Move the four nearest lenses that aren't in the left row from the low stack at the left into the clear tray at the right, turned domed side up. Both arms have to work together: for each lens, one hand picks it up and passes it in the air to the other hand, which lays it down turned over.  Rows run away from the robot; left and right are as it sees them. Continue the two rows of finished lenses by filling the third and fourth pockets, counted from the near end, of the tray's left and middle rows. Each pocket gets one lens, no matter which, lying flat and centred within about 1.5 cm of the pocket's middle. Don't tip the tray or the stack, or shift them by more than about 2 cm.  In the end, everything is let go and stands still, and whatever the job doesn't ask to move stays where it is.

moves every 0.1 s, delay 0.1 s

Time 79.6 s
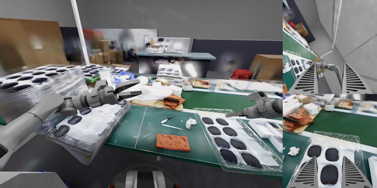C530 R650622394495575566600499509081e628561264 L501562376597481517491413452083e396561285 E500530

R496507494
R498504497
R499501498
R500501498
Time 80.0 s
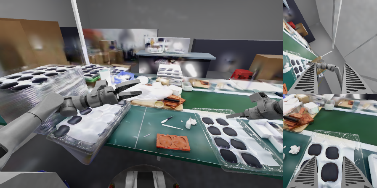C530 R649623392494575565600500509081e628562263 L501562376597481517491413452083e396561285 E500530

hold
hold
hold
hold
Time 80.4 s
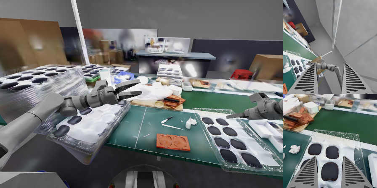C530 R649623392494576565600500509081e628562263 L501562376597481517491413452083e396561285 E500530

hold
hold
hold
hold
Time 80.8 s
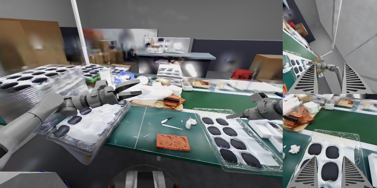C530 R649623392494576565600500509081e628562263 L501562376597481517491413452083e396561285 E500530

hold
hold
hold
hold
